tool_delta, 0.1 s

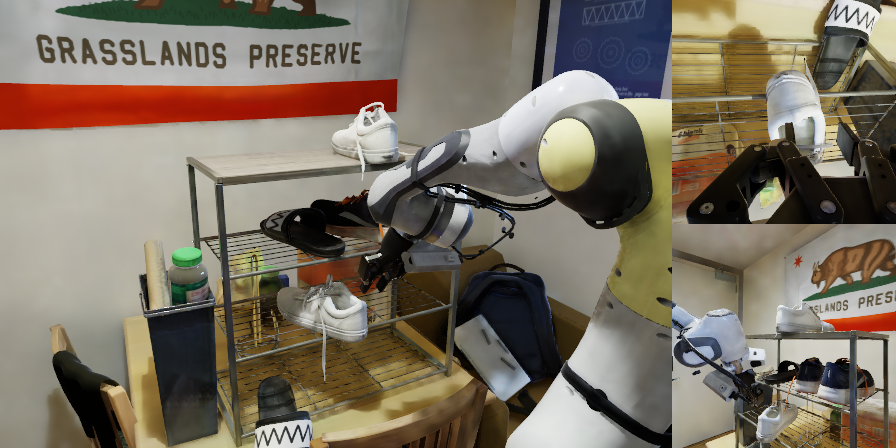R 80 444 1003, -39 87 30, -82 -18 -54, 43. Camera 818, 0 29 96, 100 0 0

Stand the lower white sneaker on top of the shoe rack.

R478504513495490497491
